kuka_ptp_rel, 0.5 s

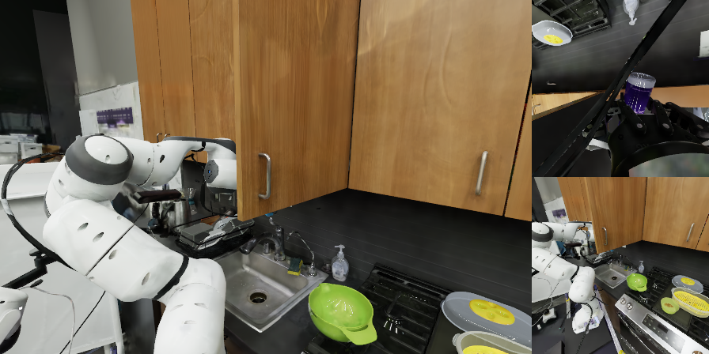R joints -24 -47 68 -134 125 198 -69, 454 265 514, 97 2 -23, 1 99 11, 49. Camera -97 -447 722, 48 85 -20, 87 -49 0

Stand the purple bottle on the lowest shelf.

PTP_REL {A1 -18.42, A2 -7.45, A3 2.53, A4 11.14, A5 -5.86, A6 -0.38, A7 1.41}
GRIP(9.8)
